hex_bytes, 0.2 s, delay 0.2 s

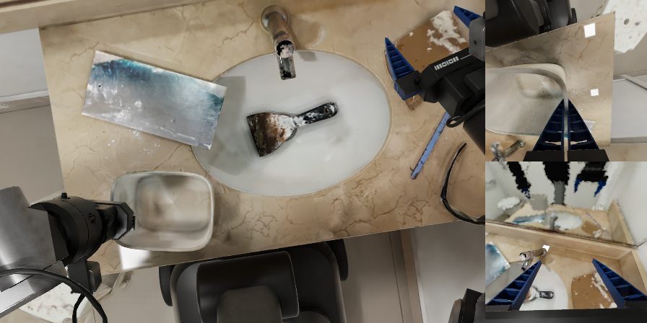R 246 599 168, -34 55 76, 91 -1 41, 101. L -235 733 -99, 8 100 0, -100 8 5, 4. Camera 831, -2 100 -3, 100 2 0

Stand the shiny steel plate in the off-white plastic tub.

8008008008008008000008057FF7FE800800800B3F
